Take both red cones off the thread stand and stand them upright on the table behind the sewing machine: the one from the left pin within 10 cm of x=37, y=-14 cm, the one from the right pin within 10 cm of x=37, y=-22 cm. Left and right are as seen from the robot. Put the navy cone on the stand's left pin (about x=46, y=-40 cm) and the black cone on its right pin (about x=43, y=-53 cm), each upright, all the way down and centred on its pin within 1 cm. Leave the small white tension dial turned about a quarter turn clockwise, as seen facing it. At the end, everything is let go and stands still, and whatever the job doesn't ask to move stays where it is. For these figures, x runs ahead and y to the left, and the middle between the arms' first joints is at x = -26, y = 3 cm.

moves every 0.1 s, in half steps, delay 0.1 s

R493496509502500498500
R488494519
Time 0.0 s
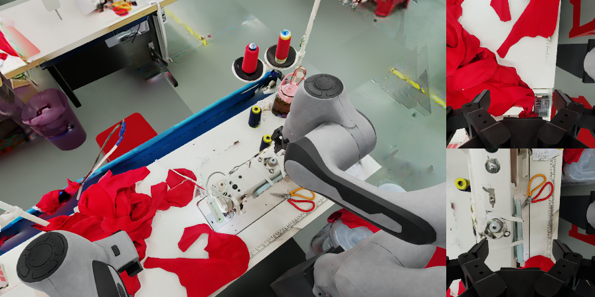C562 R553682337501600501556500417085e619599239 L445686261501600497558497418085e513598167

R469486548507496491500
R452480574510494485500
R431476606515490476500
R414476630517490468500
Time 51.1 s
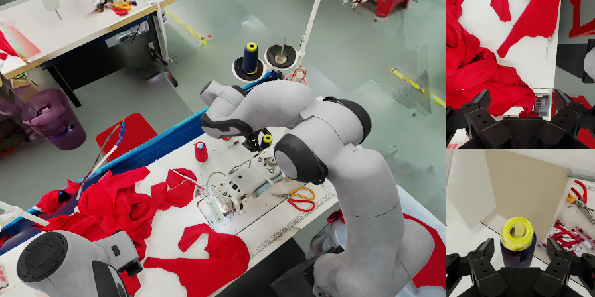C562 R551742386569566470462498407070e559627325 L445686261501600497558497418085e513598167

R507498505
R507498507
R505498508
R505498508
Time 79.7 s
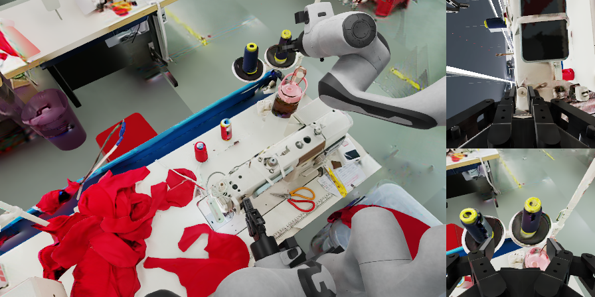C562 R561657428483572567597500525070e635602290 L523706317466502594487599494015e499598228

L502502502465498544490
L502502502465498544490
L502502502464498542490
L504502502464496542490
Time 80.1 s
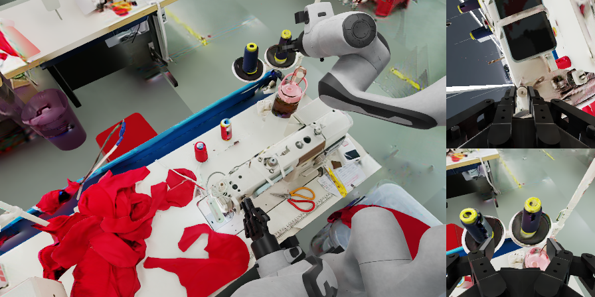C562 R561657428483572567597500525070e635602290 L524706317465509593465591479015e501595221

L504502502464496542490
L504502502465496544490
L504502502466498542490
L504502502466498542490
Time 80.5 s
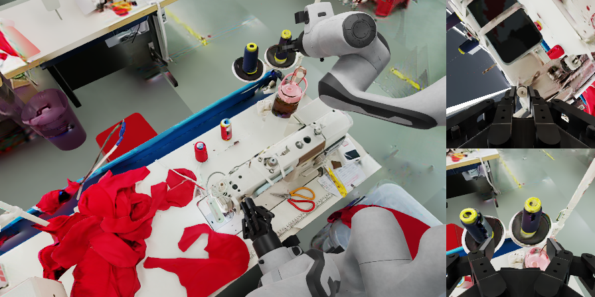C562 R561657428483572567597500525070e635602290 L524706317462515591446577465015e503594217

L504502502466498542490
L504502502464498542490
L504502502464498542490
L504502502466498542490
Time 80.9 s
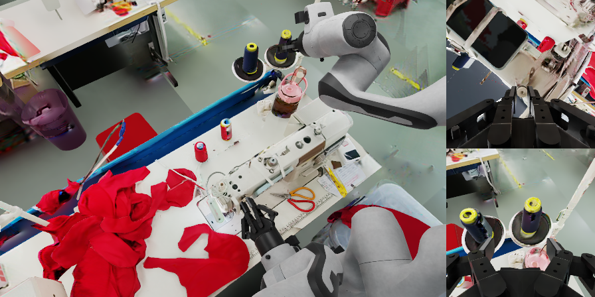C562 R561657428483572567597500525070e635602290 L524706317458520588431557455015e504593215

L504502502468498540490
L504502502468496538490
L504502502473496533490
L504502502477496527490
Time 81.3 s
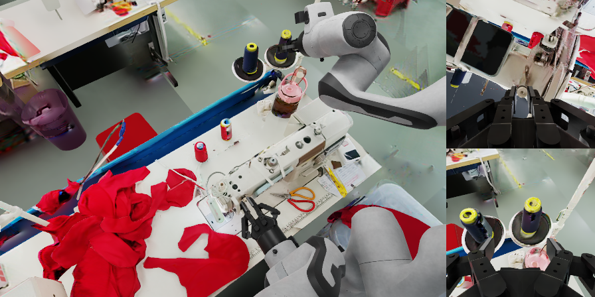C562 R561657428483572567597500525070e635602290 L524706317453523585422535448015e504593214

L504502502486496518490
L504502502491496509490
L502502502494496505490
L502502502494496505490
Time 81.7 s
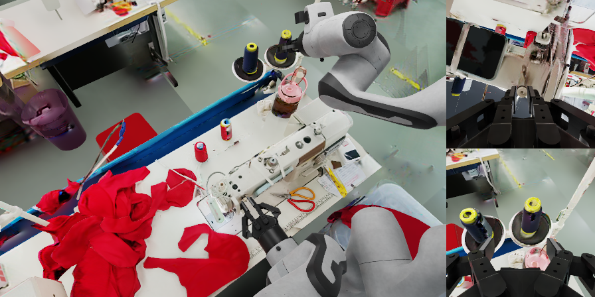C562 R561657428483572567597500525070e635602290 L524706317452524585420529447015e504593215

L504502502494496505490
L504502502494496505490
L504502502494496503490
L502502502496496502490
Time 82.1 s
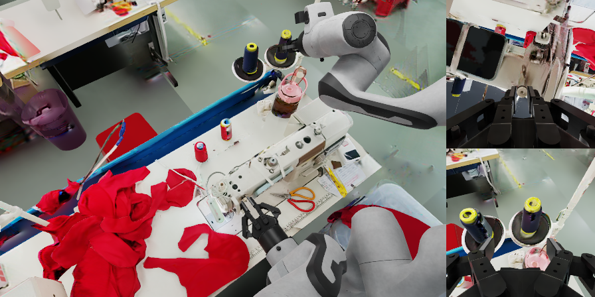C562 R561657428483572567597500525070e635602290 L524706317452524584420528447015e504593215

L502502502496496502490
L502502502496496502490
L504502502496496502490
L502502502496496502490
L502502502496496502490
L502502502496496502514
L504502502496496502507
L504502502496496502507
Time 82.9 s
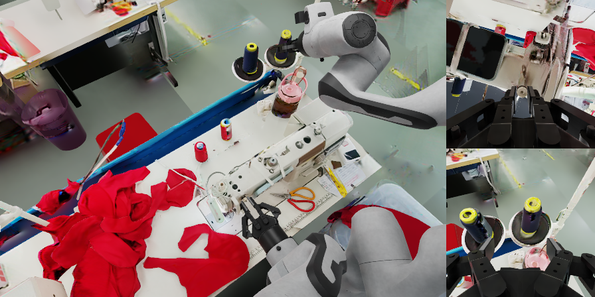C562 R561657428483572567597500525070e635602290 L524706317452524585420528447021e504593215

L500504500496496502500
L498504496
hold
L498498496
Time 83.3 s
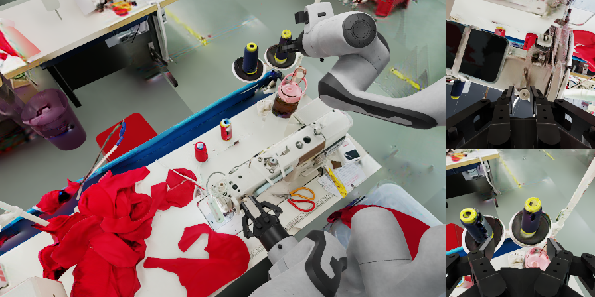C562 R561657428483572567597500525070e635602290 L524707318452526584421527446022e503594216

L496496496
L496494496
L496494496
L498494496
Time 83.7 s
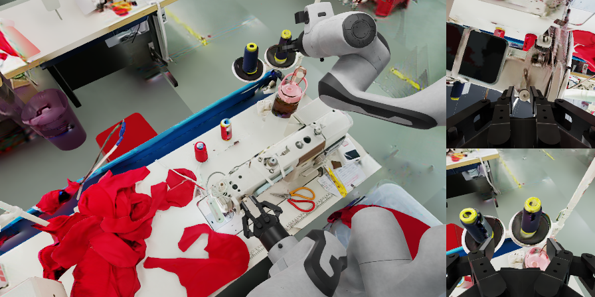C562 R561657428483572567597500525070e635602290 L524706318451526583421526445022e503594217

L503496488
L508498481
L515500470
L520500460
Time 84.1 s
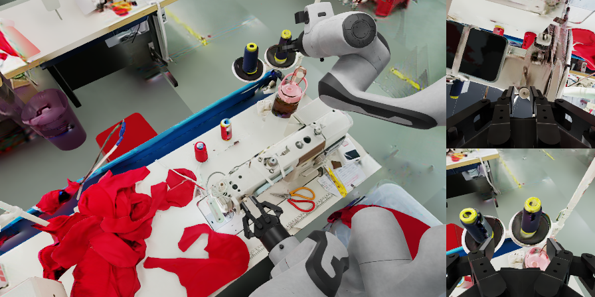C562 R561657428483572567597500525070e635602290 L525706317450525583421526445022e503594216

L510500445
L497498432
L479496422502500504540
L469492417504502504540
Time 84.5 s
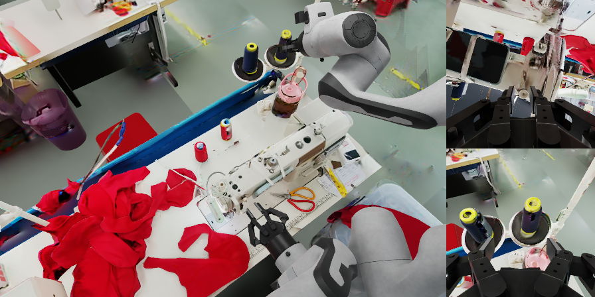C562 R561657428483572567597500525070e635602290 L528707310450528582422526443023e505593212

L466488429504504504540
L468486443506504501540
L472484461508502499539
L477488472508500497528
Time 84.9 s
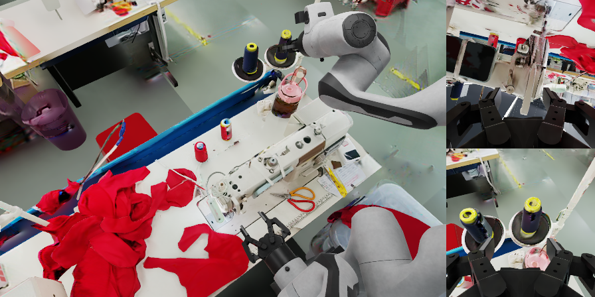C562 R561657428483572567597500525070e635602290 L526707303450526582420523444069e509592203

L482494480506500495516
L484500484504500496505
L484504484504500496500
L484504484504500496500
